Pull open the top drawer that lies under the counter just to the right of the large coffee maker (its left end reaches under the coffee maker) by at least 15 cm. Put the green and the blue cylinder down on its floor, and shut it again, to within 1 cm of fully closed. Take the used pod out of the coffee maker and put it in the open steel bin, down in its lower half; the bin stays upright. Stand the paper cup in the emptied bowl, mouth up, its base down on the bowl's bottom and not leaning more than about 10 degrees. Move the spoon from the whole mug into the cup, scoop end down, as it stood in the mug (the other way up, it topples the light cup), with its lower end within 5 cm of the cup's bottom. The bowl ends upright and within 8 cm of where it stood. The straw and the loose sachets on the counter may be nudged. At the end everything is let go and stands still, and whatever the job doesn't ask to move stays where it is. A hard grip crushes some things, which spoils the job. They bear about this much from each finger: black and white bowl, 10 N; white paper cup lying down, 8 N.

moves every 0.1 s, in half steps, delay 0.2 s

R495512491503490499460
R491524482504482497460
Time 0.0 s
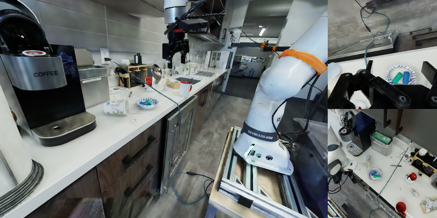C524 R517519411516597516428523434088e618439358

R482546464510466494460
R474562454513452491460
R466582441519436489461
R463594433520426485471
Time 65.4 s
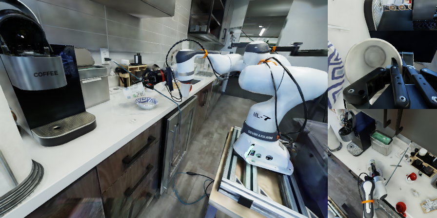C524 R470545436417526451475403492008e634506448

R599496562502470501500
R583494554503474504500
R551490532504480506500
R525486512505486507500
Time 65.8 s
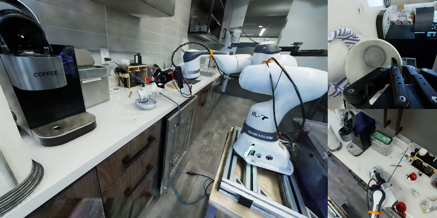C524 R486547446425528440473404489008e643506444

R507484499505490509500
R501482494505494509500
R498482495505494509500
R498482495505494509500
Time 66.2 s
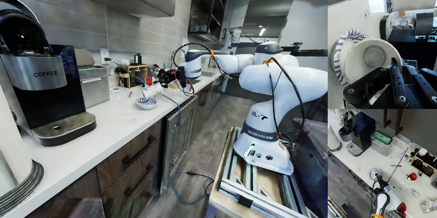C524 R489548449428529437472405488008e645506444

R499482497503496508500
R498484499499498506500
R497486501
R497490501
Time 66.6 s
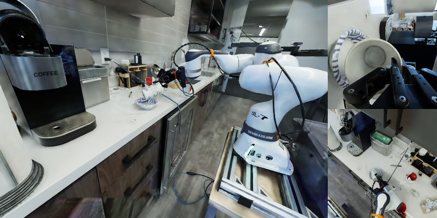C524 R490547448429529436475404485008e644506444

R498492499
R498494499
R498496499
hold
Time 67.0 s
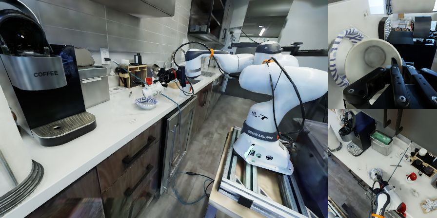C524 R489546448428528436476404485008e644506444

hold
hold
hold
hold
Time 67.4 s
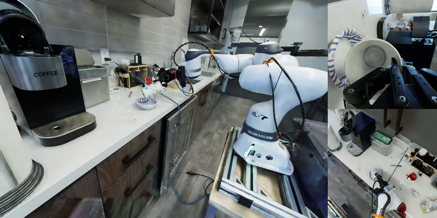C524 R489546448428526436477404486008e644506444

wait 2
R502526505503494495500
R503550508503488490500
R498558508506488483500
R493560505511490477500
R488550501520492468500
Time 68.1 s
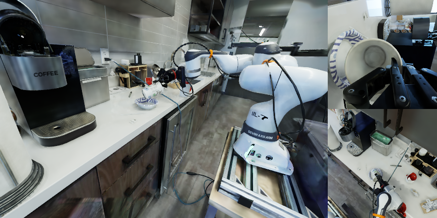C524 R490548448431527433476404487008e642506445

R490544497527494458500
R495538497533496450500
R500534500536498444500
R505528504537500447500
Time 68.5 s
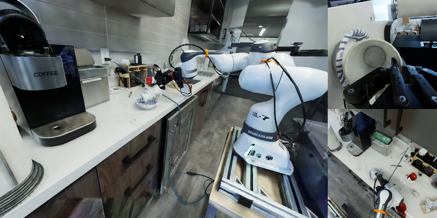C524 R486552447436537432467408481008e636501446

R509524509535502450500
R514524513535502450500
R514524516535502450500
R516524517533502451500
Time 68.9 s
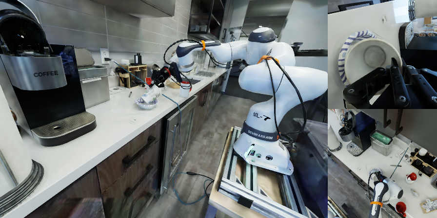C524 R485553445445554436452417471008e629489445

R518522518531502455500
R518522518533504451500
R519524520536504449500e417400442
R515526520540504441500
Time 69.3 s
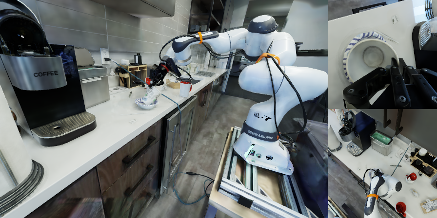C524 R484553445456569442439430463008e621478441

R510526520543502439500
R500526518547504436500
R492522516548504437500
R485522513548504439500
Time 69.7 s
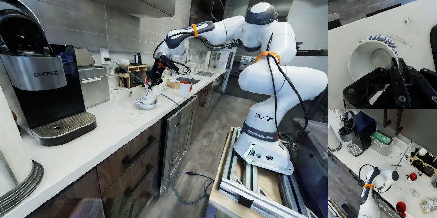C524 R484556443477585453425453453008e608467434

R480522513547504440500
R474524512541504447500
R471528510538506454500
R472528513532506462500
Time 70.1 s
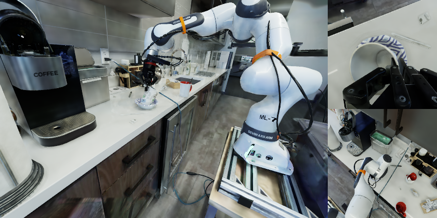C524 R479558439499594467417481447008e592462428

R475528515526506468500
R485524522519506478500
R492522525513506486500
R501520530508506493525
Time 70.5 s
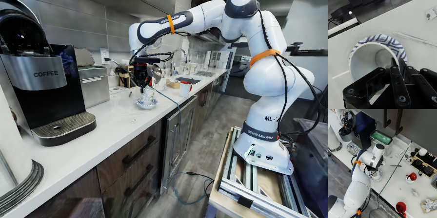C524 R474559436517597481416504445008e577464424

R507518532507506495525
R507518530507506495522
R507518526507504495513
R503516517504504495500
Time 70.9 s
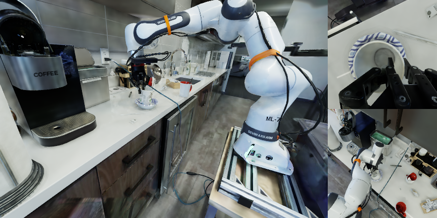C524 R473560437519597482416506446025e574466424

R501510507
R499504502
hold
hold
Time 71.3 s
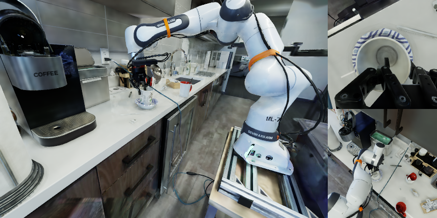C524 R474562440520597484415509448034e574467425

hold
hold
hold
hold
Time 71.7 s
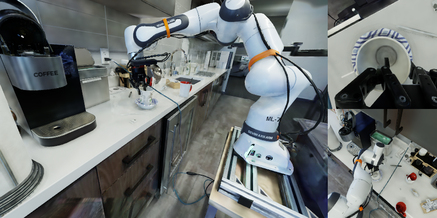C524 R474562440520597484415509448034e573467425

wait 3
R496470505
R490440511
R493420519502502501500
R498410521501506503500
R525420532501516503500
R550432540501526503500
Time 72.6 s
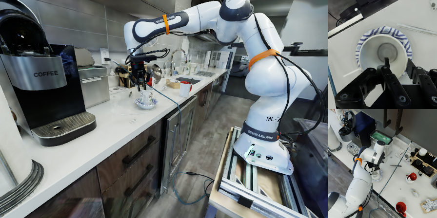C524 R473554443521597486414511450034e574466424

R587440560501542503500
R614442576504552502500
R636452586507562503500e593414436
R644464588510566503500e586412419
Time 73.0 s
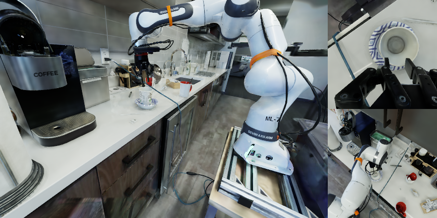C524 R481544453518597485407512465034e580460421

R646480589513570504500
R649494592514570503500
R649502592517572502500
R648506594514572503500
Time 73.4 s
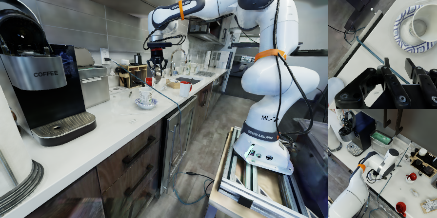C524 R501538469512598484401511497034e591452414

R645506595514572503500
R643506594514572503500
R641506595515572505500
R636506595515572505500
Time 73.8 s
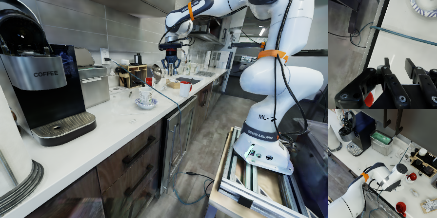C524 R523537486508599488406511532034e597446407

R633506596515572505500
R633506596513572504500
R626506593513570506500
R620506592512568508500
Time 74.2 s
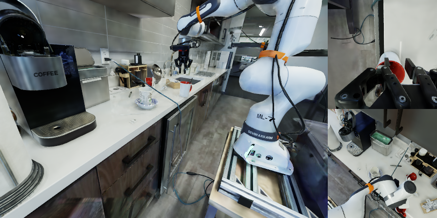C524 R542537501505600493420508560034e601445405

R594506577510556507500
R571504564508546506500
R534508541505528507500e505504512
R510510525504516506500e500504509
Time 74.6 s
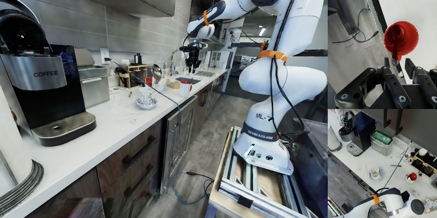C524 R561536514503600498443503582034e604445406

R494514513501508507500
R484512506501506507500
R484512506501504507500
R487512505501504507500
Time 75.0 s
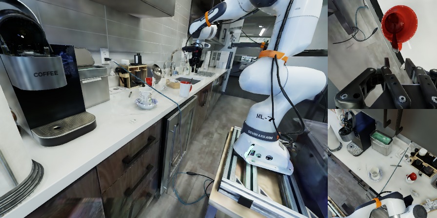C524 R566536517503600500449502586034e605445406

R491512505499504506500
R495512502
R497510501
R498506499
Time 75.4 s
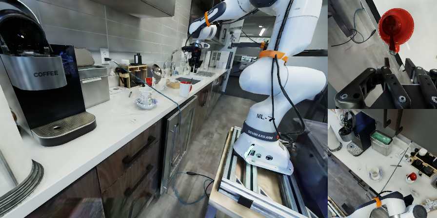C524 R564536518501600500451500587034e605445407

hold
hold
hold
hold
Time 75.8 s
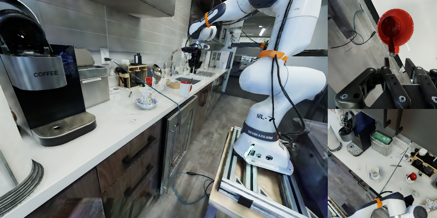C524 R564538518500600500451500587034e605446408

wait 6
R499520493
R496542489500502500500
R495562487
R496574489
R498574495
R500574500
R502554505501500498466
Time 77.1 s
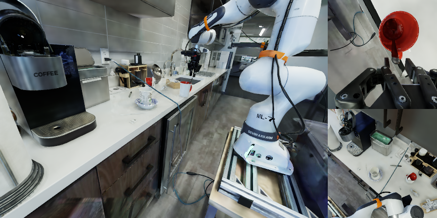C524 R563545516499600499452500588034e605446408

R505534509502500496466
R508518511502500496470
R508508511503498495479
R510482512504498491483
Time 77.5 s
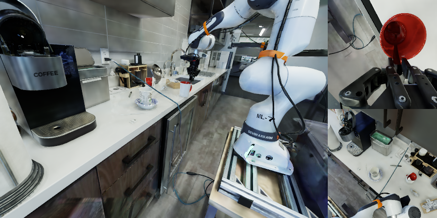C524 R562552515498600499453500588017e605447410

R512456512505498489483
R509418513509498482483
R507384508512500475490
R501358503513500469490
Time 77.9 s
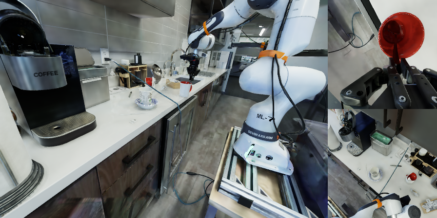C524 R562549517500600501453499588017e604446408

R495346497515500465490
R491350491514500467490
R487360489513500469490
R476390475508498475490
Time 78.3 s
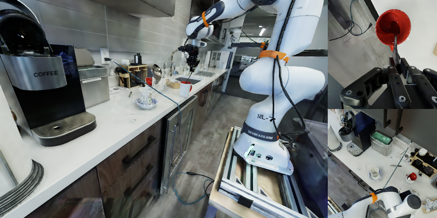C524 R560529517514599510452498588017e601444403

R466416464505496480490
R448442446502494487490
R438458434500494491490
R419468414499492493490
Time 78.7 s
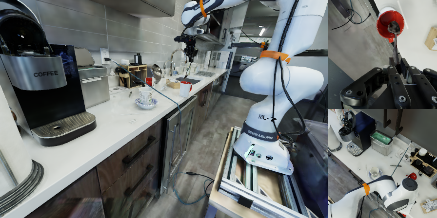C524 R555515513522596515451498587017e598442398

R406476396498490495490
R395490382496488494490
R390500373495488496490
R391506372495490496490
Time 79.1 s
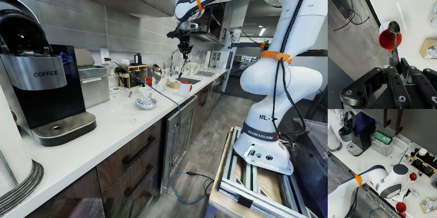C524 R541511502523596517446498584017e596441393

R393508372496490498490
R394508375496490498490
R393508377496490498490
R393508377495490497490
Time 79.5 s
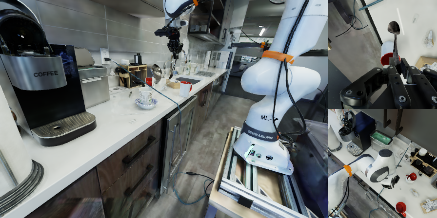C524 R519512482522596519440498580017e592440387

R390508380495488497490
R391510387495488497490
R388508397495488497490
R405506421495490496490
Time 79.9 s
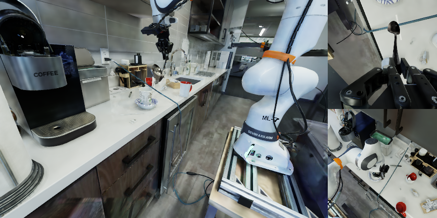C524 R502513462521596521435498576017e590441385

R420504441495492497490e466520552
R449502473495496497490e473518542
R473498496
R491496509
